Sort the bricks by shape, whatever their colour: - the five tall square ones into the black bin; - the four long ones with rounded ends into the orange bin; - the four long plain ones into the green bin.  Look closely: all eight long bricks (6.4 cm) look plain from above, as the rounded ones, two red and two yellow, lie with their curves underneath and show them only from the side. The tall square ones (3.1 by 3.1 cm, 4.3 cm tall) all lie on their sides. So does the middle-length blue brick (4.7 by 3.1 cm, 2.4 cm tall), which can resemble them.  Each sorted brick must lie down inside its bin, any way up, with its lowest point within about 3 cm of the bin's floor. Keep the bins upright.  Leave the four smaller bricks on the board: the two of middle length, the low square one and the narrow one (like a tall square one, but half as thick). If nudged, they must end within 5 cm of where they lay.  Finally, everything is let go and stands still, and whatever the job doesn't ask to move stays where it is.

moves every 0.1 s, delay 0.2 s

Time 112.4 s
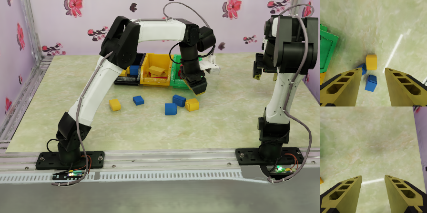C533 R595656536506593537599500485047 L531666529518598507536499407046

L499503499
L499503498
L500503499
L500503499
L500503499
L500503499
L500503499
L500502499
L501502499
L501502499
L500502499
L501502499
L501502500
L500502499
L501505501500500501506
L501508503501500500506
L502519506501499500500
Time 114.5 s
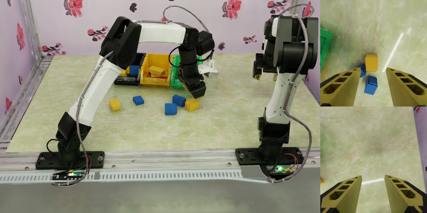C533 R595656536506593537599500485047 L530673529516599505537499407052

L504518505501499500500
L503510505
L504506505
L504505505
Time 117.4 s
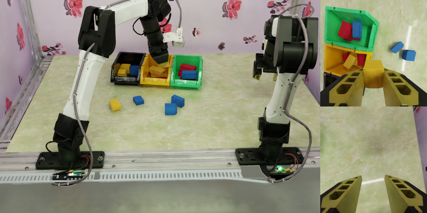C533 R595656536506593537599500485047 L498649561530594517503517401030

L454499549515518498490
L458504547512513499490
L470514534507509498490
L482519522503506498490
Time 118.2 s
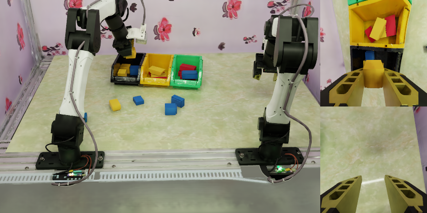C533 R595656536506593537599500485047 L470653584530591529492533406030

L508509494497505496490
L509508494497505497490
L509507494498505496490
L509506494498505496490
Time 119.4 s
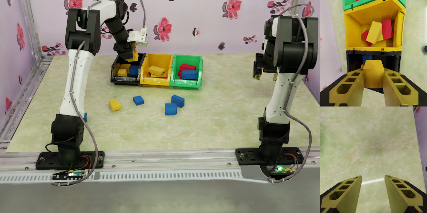C533 R595656536506593537599500485047 L472656583535590525488531406030

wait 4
L501494505501500500490
L503489509502500499490
L505500518505502496490
L506511522508503494490
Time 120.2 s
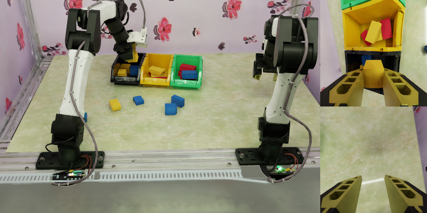C533 R595656536506593537599500485047 L472657584535590525488531406030

L505522519509503494490
L504529517509502495490
L500535510505501497490
L499537507503501498490
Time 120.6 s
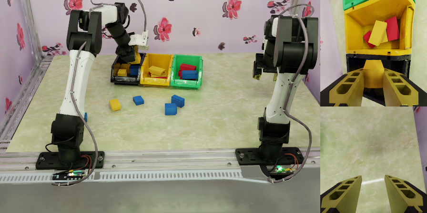C533 R595656536506593537599500485047 L474665586539588527487534407030

L499527505501500499490
L498520502
L498508503
L499499504
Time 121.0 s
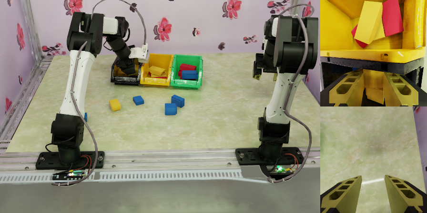C533 R595656536506593537599500485047 L474676586539588526486533407030

L499495505
L499495504
L498495503
L498495503
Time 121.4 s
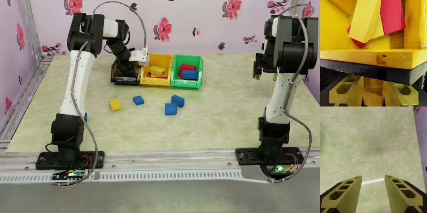C533 R595656536506593537599500485047 L474677586540588527487534407030

L498496502500500499514
L499496502500500499512
L500480501501500499509
L501465501502500499500
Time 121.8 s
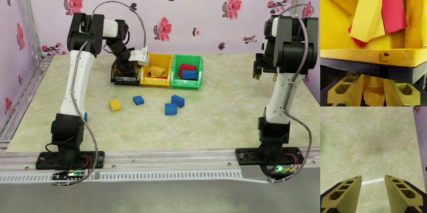C533 R595656536506593537599500485047 L474677586540588527487535407041

L500446497
L499431492
L497430487499499500500
L496432485497497501500
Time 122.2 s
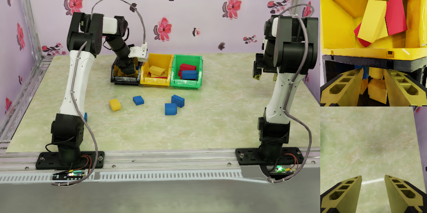C533 R595656536506593537599500485047 L474668587540587528487535407041

L502438480497495502500
L508445474497493502500
L516465452492490504511
L523478436488488506511
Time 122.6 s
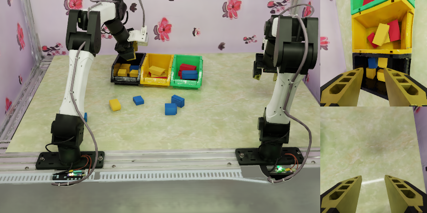C533 R595656536506593537599500485047 L474654586540587528489535407041

L529488421484486507506
L530494417483484509500
L528498420484482511500
L527499422485482512500
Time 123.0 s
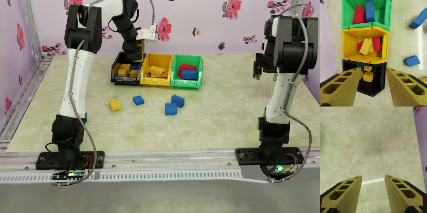C533 R595656536506593537599500485047 L485650565536592519494522403052

L530507426487484513500
L532517428488486513500
L533524436492491511500
L534527445496495507500
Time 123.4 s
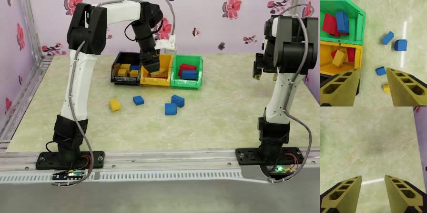C533 R595656536506593537599500485047 L500654541526596506500506400052

L523523464501497504500
L514519479504498502500
L503511492504497502500
L496504499504497502500
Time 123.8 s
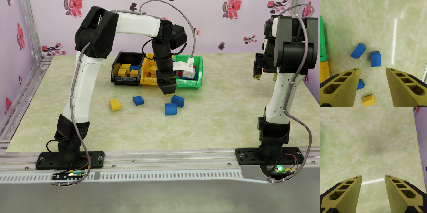C533 R595656536506593537599500485047 L510666522519598497497497400052

L496497503505497502500
L495495502505497502500
L495494502504497502500
L494493502504497502500
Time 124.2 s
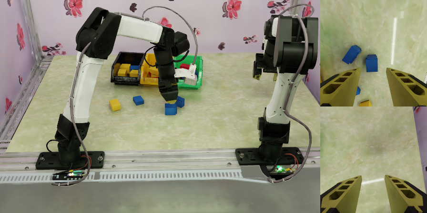C533 R595656536506593537599500485047 L511669522519598497498497400052

L494492502504498502500
L495493502504498502500
L495493502504498502500
L496494501503498501500
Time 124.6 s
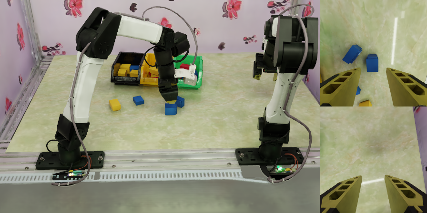C533 R595656536506593537599500485047 L510669522518598498499499400052

L497496500
hold
hold
hold
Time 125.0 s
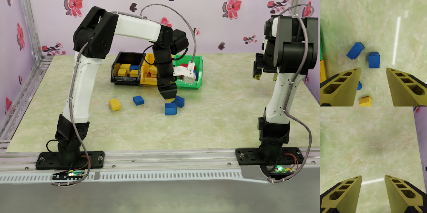C533 R595656536506593537599500485047 L509667523518598502501502400052

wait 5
L506496501500501494500
L510491503501501488500
L515501506504503481500
L522510509507504475500
L517526506503503482500
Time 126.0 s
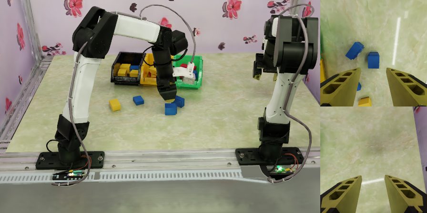C533 R595656536506593537599500485047 L509668522522598502501502400052

L514536506499502489500
L512526506498502493500
L508523504496500496500
L505517502496500498500
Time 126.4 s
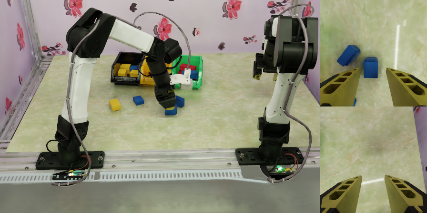C533 R595656536506593537599500485047 L511676521532595504501504400052

L504512502497500498500
L504510502497501498500
L504510501496501498500
L503511501496501498500
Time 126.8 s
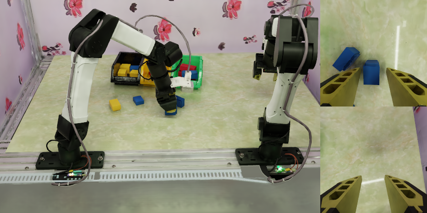C533 R595656536506593537599500485047 L511677522532595504501504400052

L503511501496501498500
L502508501497500498500
L503503501
L503500500500501499467
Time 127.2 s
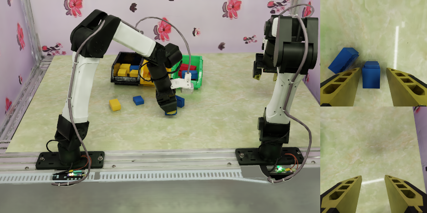C533 R595656536506593537599500485047 L511680522533595501502500400052

L501501500500501500467
L500501500500501500483
L500501500500501500490
L501487501501500499490
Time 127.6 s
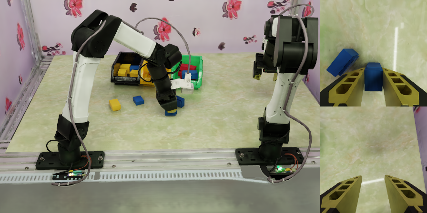C533 R595656536506593537599500485047 L512680522534594501501500400031

L502472502502500499490
L498457498501502500490
L495443495500503501490
L488434495499505500490
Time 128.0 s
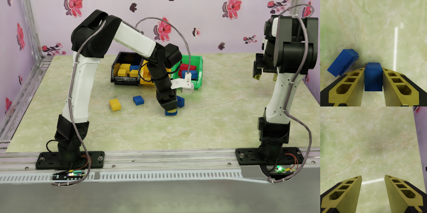C533 R595656536506593537599500485047 L512678522534594500501500400031

L481430496498507500490
L473441508497505500490
L468453518496504500490
L461463530496503499490
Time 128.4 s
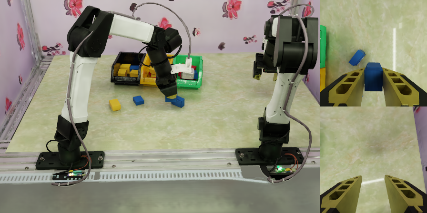C533 R595656536506593537599500485047 L511662525535594499497500400031

L458470538496503497490
L454482544496503496490
L452490546495504496490
L451493548496504495490
